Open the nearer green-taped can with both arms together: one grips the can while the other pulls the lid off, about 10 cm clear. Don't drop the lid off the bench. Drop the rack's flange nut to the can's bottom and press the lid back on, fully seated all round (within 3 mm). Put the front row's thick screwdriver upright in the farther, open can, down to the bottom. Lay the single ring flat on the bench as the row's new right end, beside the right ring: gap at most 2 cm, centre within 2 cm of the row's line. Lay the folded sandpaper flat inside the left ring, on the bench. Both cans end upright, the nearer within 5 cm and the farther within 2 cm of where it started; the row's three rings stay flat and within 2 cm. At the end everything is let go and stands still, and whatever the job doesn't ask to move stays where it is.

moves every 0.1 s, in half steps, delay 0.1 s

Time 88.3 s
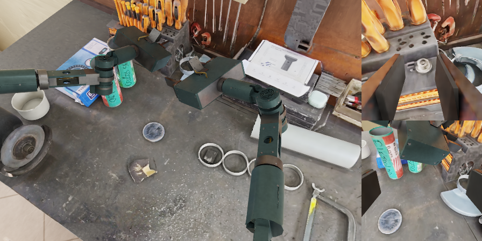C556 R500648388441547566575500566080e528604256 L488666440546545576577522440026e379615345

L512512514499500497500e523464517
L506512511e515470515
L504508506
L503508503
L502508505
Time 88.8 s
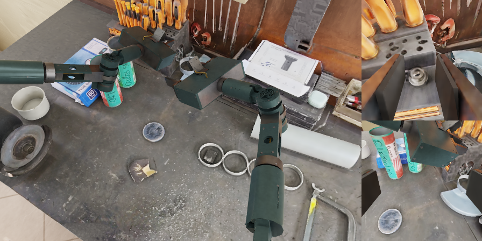C556 R500648388441547566575500566080e528604256 L491667442547544576578520440026e385608347

L500506504
hold
L500500500500500500500
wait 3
L498500499
L497500501
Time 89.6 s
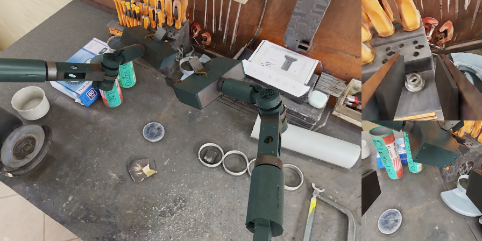C556 R500648388441547566575500566080e528604256 L493666442548544576577520440026e386607347

L497500501499498502500
L495500502
L496500500
L495500502
L497502503498500499500
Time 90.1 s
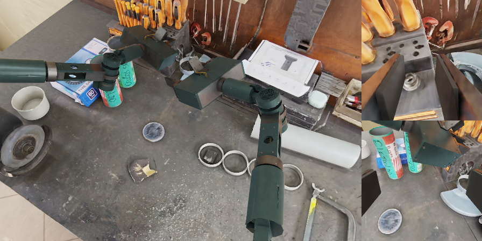C556 R500648388441547566575500566080e528604256 L492666442547544576577521440026e386607347

L494504504e498492510
L496502500499498502500
L497500501
hold
hold
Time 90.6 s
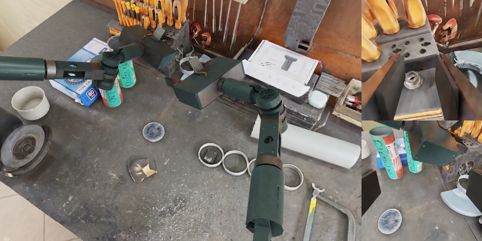C556 R500648388441547566575500566080e528604256 L491667443546545576578521441026e386606349

hold
L499496502
L500492500
L497494501
L495498502
L495498502
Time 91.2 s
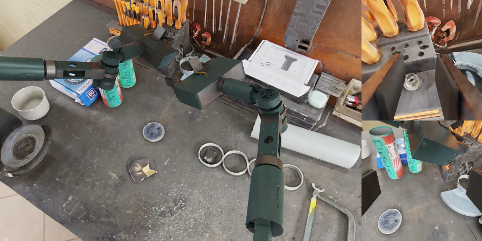C556 R500648388441547566575500566080e528604256 L491666443546545576578520441026e385607349

L497500503
L497500503
L497500503
L497500503
L497502503
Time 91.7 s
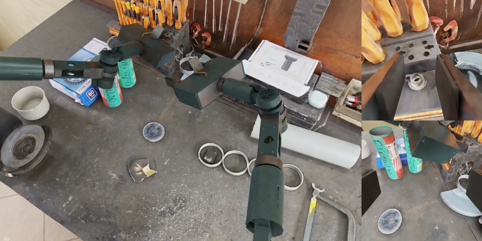C556 R500648388441547566575500566080e528604256 L490666443546545576578520441026e384607349

L497502503e496494509
L499502502e499492508
L499504502
hold
L500502500
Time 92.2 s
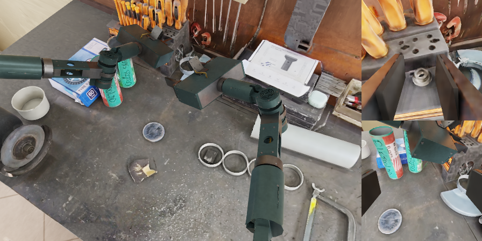C556 R500648388441547566575500566080e528604256 L489667444546545576578520441026e383607350

L502502501
hold
hold
hold
hold
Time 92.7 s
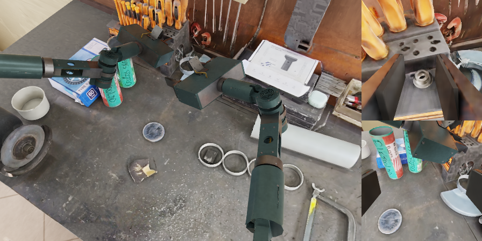C556 R500648388441547566575500566080e528604256 L489667444546545577578521441026e384606350

L500502500
L500504500
hold
hold
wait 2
L500500500500500500483
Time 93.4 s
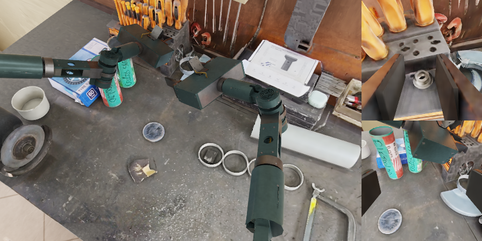C556 R500648388441547566575500566080e528604256 L489667444546545577578521441026e384606350

L499500502500500500483
L499500502500500500493
L500500500500500500494
L495478491500500500494
L491456485
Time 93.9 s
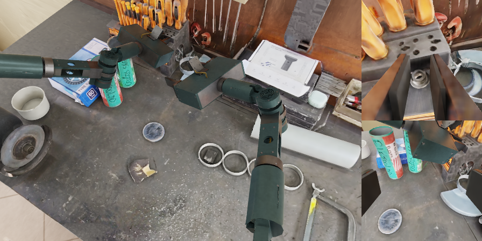C556 R500648388441547566575500566080e528604256 L490665443546545576578521441016e381608350

L477438462
L464428443
L443442430494502499490
L430456426489504500490
L408480430482506501490
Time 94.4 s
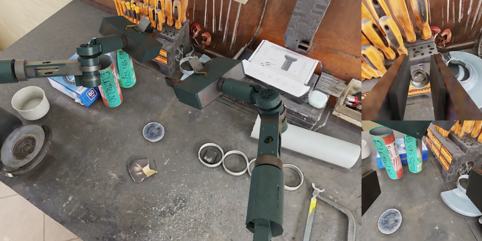C556 R500648388441547566575500566080e528604256 L478649428546548574578518440016e360619352

L393496434476506500490e390538492
L384502441473506502490e389532489
L386506442471506501490
L403504452478504501490
L421504461482504501490
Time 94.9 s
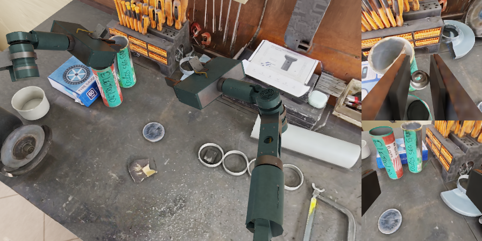C556 R500648388441547566575500566080e528604256 L449649412549565558574504433016e335625351

L453514478489502500490
L475526493
L491518496
L498506499
hold
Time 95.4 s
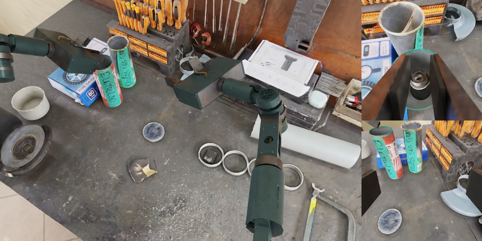C556 R500648388441547566575500566080e528604256 L443653408550568554573500432016e326626350

hold
hold
L500498500498500499540
L500498500498500499540
L500498500500500500540
L500500500500500500525
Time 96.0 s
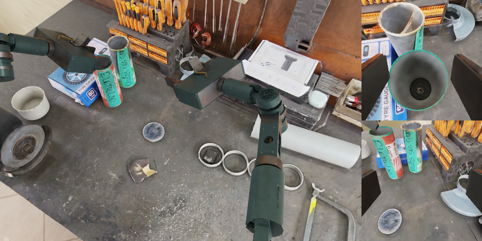C556 R500648388441547566575500566080e528604256 L443653409550568554573500432068e326626350

L500500500500502500512
hold
hold
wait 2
L513500484500496500500
L525498467500494500500
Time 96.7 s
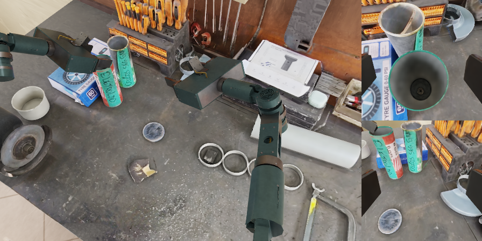C556 R500648388441547566575500566080e528604256 L443653409548568555575501433079e329627348

L549496436500490500500
L562498418500486500500
L577512402499486497500
L574524404498484499500
L567554409498486499500e585540408
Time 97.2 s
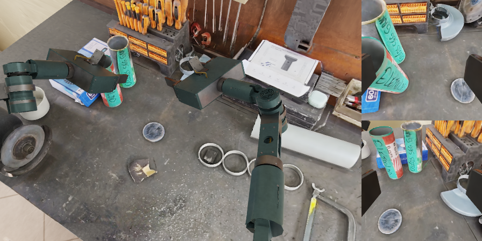C556 R500648388441547566575500566080e528604256 L458655388541568561583501444080e346634338

L560574421498486499500e570538399
L549598427496486500500
L545600437498488499500
L537596444499490502500
L536588448499490502500e544504443
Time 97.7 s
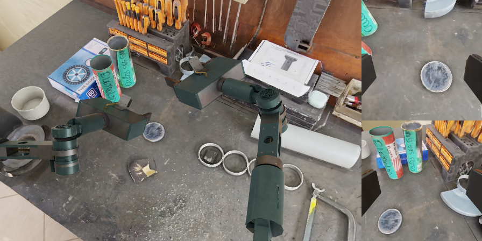C556 R500648388441547566575500566080e528604256 L471678371533568565589500455080e361639320

L527564462500492500500e534502451
L516544472
L507520488
L502508496
hold
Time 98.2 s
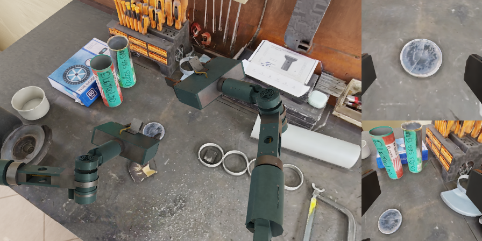C556 R500648388441547566575500566080e528604256 L475688366531568566591500458080e367639313

hold
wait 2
L508512517
L514524532
L519538543
L521552546
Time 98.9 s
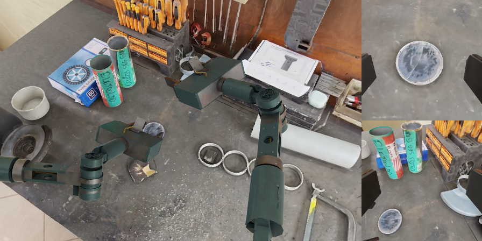C556 R500648388441547566575500566080e528604256 L478693371532568566590500457080e370638315

L514542532
L505528518
L503518508
L502512505
L501506503
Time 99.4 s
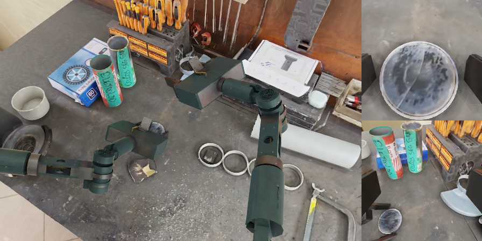C556 R500648388441547566575500566080e528604256 L480701375531568566590500457080e374635317

hold
hold
hold
L500500500500500500483
L500500500500500500483
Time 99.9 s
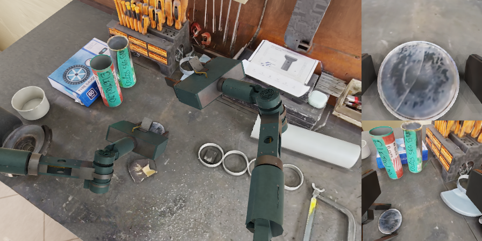C556 R500648388441547566575500566080e528604256 L480701376531568566590500457071e374635317

L500500500500498500492
L500500500500500500492
L500476500500500500492
L497454501
L486424512500504500490
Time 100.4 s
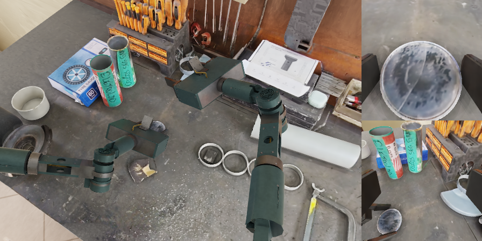C556 R500648388441547566575500566080e528604256 L481696376531568567591500458071e372636319

L473400523500510500490
L460392537501512498490
L452394547500514500490
L446394549500516500490e441496555
L448392550499516497490
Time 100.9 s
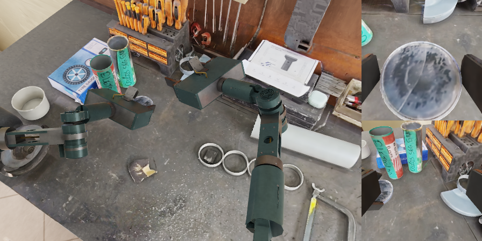C556 R500648388441547566575500566080e528604256 L471671383538569562585500448071e361637325

L444402554501514498490
L440410559502514501490
L427442569502514501490
L416464579503514499490
L419490572500510500490
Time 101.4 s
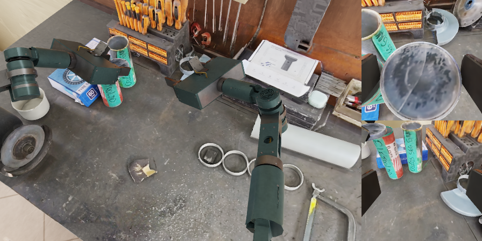C556 R500648388441547566575500566080e528604256 L453650401548568555576500435071e343633340

L432500562500508500490e433486519
L457516538e460496502
L479526519
L494518504
L497506501
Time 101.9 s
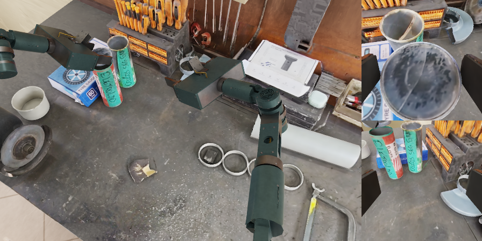C556 R500648388441547566575500566080e528604256 L443652409550568554573500432071e331631343

hold
hold
L498514499
L497524501
L496526500
L496522498
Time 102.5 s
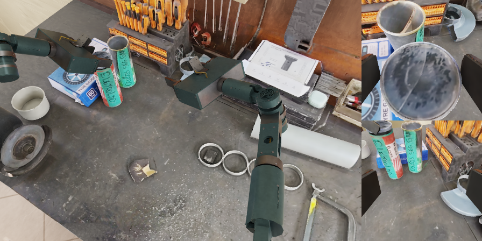C556 R500648388441547566575500566080e528604256 L443656409550568554573499432071e330632342

L497522497
L499518497
L498512499
L498504499
hold
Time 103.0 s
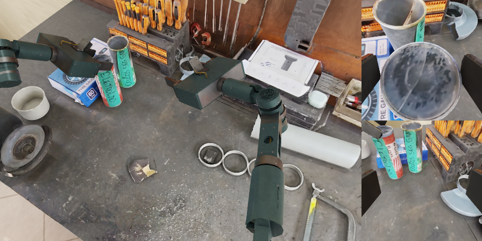C556 R500648388441547566575500566080e528604256 L443658410551567554573499432071e329633341

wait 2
L498504499
L500502500500500500514
L500500500500500500510
L497482501
L502458501
L508446512502498501500
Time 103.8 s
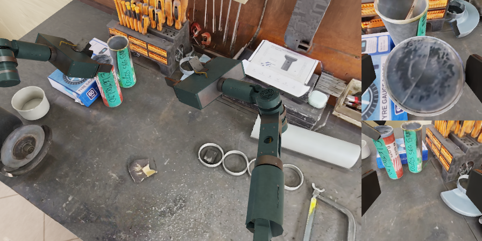C556 R500648388441547566575500566080e528604256 L442657409550568553574500432080e330632342

L514442523501496503500
L528454547502490505500
L540466569503484508500
L548472580502482510500
L549472584502482510500
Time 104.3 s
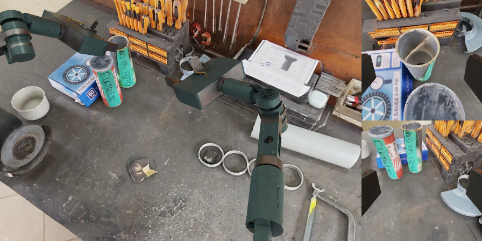C556 R500648388441547566575500566080e528604256 L449647423538571559581506441080e344625350

L538478562501486507500
L528484541500490504500
L514488519
L505494504
hold
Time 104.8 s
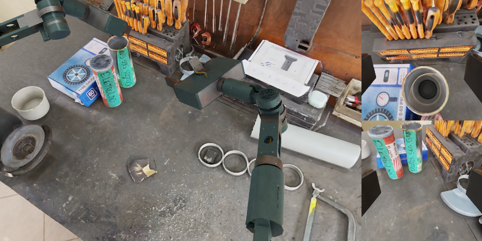C556 R500648388441547566575500566080e528604256 L454644433531572562585510447080e358618355

hold
hold
L521504518497500501460
L540506534495500502460
L560510552494502504465
L574522565491502505479
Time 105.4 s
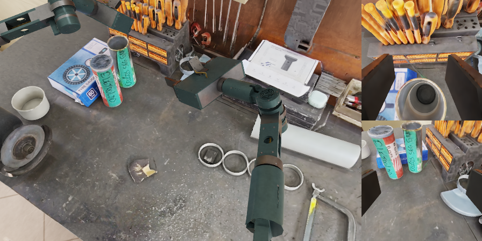C556 R500648388441547566575500566080e528604256 L460646438529574560584509447038e364613356

L555524554495500502492
L530524537
L510518517
L503504503
hold
